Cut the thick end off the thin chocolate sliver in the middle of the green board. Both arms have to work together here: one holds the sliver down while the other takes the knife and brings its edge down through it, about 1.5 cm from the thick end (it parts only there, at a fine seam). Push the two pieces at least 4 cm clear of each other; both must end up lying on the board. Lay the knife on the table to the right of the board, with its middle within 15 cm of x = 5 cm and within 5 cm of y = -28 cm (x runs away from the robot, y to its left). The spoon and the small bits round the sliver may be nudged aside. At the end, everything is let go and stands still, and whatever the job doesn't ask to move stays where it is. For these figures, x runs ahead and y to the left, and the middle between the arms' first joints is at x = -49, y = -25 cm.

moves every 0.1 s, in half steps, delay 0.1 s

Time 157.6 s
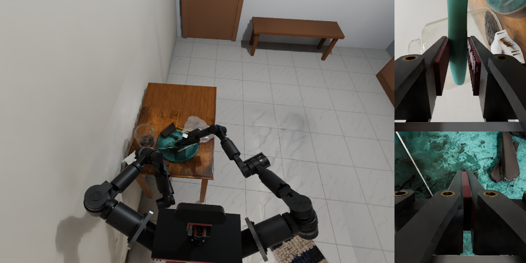C557 R468827437435574515524501597000e573755356 L434814416463503593473595487018e448745369

L508502467502492496490e493522492
L506502468500492496490
L508502467500492498490
L508500469502494498490
L506500478502496498490
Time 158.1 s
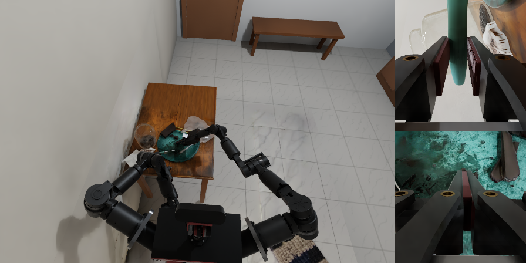C557 R468827437435574515524501597000e573755356 L435814408457503590475596485018e448749366

L503500486e488518499
L502500494e484514503
L498502496
hold
hold
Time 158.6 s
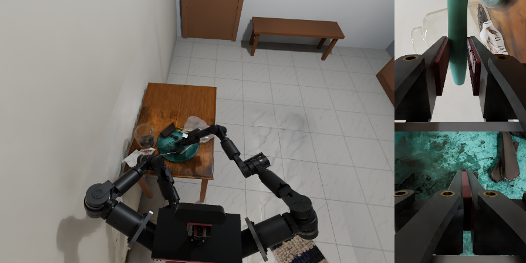C557 R468827437435574515524501597000e573755356 L437815404456503590476596485018e448752364

hold
R500494500 L500496502
R500488500 L498492504
R518468503 L502482506500498498490
R534448504 L505474508500496498490
R561434508 L519466509498492494490e495476516
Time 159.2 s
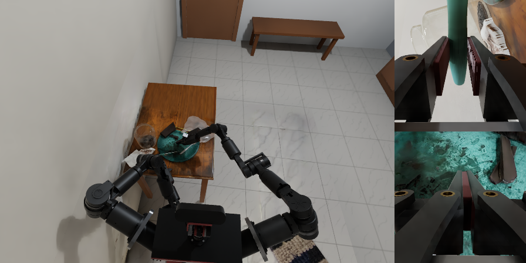C557 R470823436435574515524501597000e576757357 L436813405455504589476596484018e447751366

R579426509 L532462506495490492490e499470514
R598436503 L554468500489482481490
R608450493 L572474497482476473490
R621474478 L590484494477472461490
R626488469 L597496489473470454490
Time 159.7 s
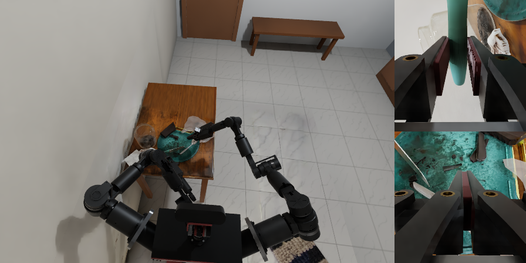C557 R492807436435574515523501597000e592765357 L448806405443520580493595470018e448741369

R632498463 L597502487469470452490
R632498463 L597502487467470452490
R632500461 L595506489467470452490
R632500461 L595508489469472452490
R630498461 L594512490469472452490
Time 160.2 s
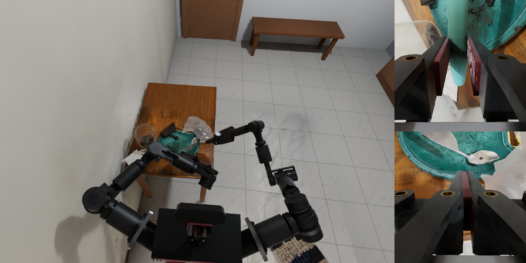C557 R524805426434574515523501597000e616776350 L473808402444564552540576449018e450728371

R632498461 L593516488467472452490
R624498463 L594518490467472452490
R618498466 L594520490467472452490
R583498476 L594526490469472454490e483494513
R551500484 L593530488471472456490e483502511
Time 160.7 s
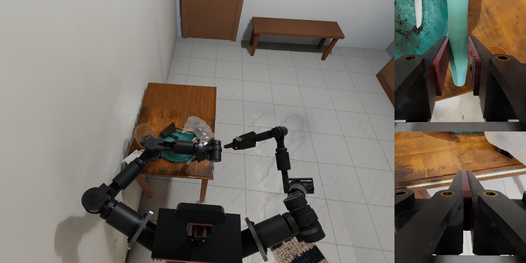C557 R554804417435574515524501597000e636780341 L498814398470594516577534445018e447725373

R522502493 L580538491475476464490
R508500497 L566548493478480471490
L544554493483486483490
L526554494487490491490
L514546495494494494490
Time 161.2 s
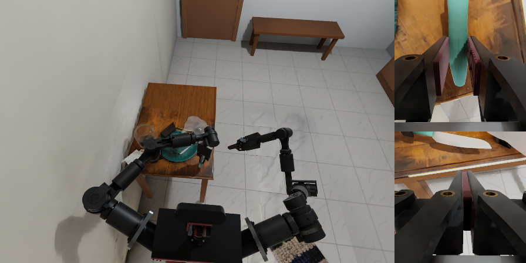C557 R558804416435574516524501597000e640780339 L515824397495600495590503456018e446729374

L506536498
L500524498
L500518498
L500512500
L500506500e504492500
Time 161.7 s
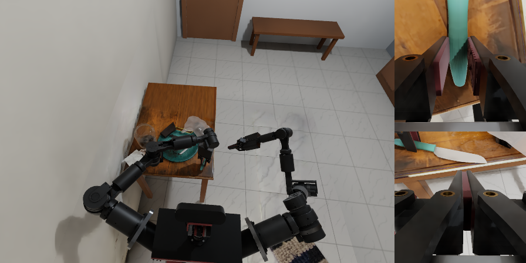C557 R559804416435574516524501597000e640780339 L516831396497600493591499458018e447733372

Le504490500
hold
hold
hold
L500502500500498500525
L500502500500498500525
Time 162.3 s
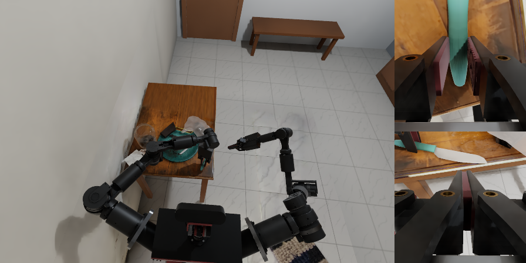C557 R559804416435574516524501597000e640780339 L517831396497600493591499458019e447732372

L500502500500500500523
L498500500500500500506
hold
hold
hold
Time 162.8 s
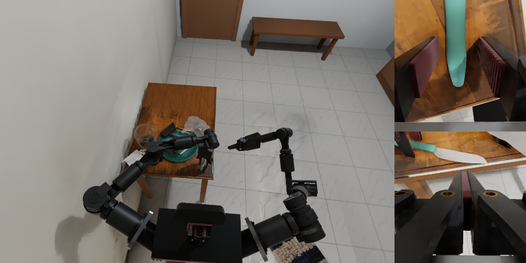C557 R559804416435574516524501597000e640780339 L517831396497600493590499457041e447732372

L500492500
L500484500
L500460498
L494440500
L490422503
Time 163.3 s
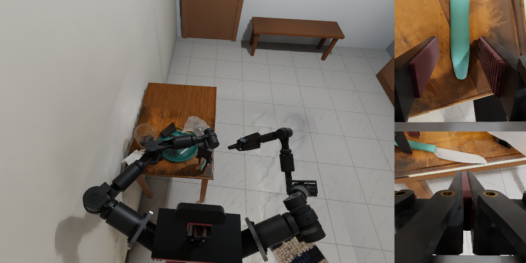C557 R559804416435574516524501597000e640780339 L515828395496600492590500457041e446730373

L486414505
L490434505
L492456503
L496478500
L498492502e502488500
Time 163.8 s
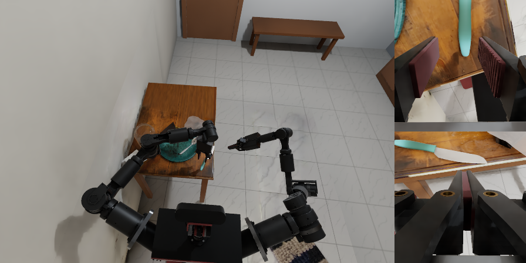C557 R559804416435574516524501597000e640780339 L514811396497600493590500457041e442722377

hold
hold
hold
hold
hold
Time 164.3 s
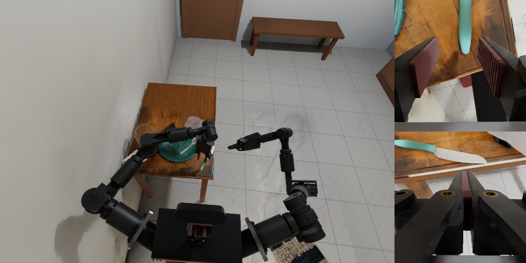C557 R559804416435574516524501597000e640780339 L513811395497600492590499457041e442721377

hold
hold
hold
hold
hold
